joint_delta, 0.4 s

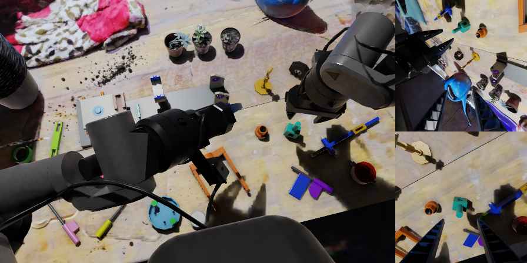R joints -70 -84 61 -105 88 -84 152, 356 -309 109, 0 0 -100, -36 -93 0, 55. L joints -68 41 -47 -124 -125 -63 -3, 374 -121 223, 34 -72 -61, 16 68 -71, 41. Camera 144 -7 841, 30 -6 -95, -21 -98 0

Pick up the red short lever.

R434487587500476534499499 L435517421511569473709499
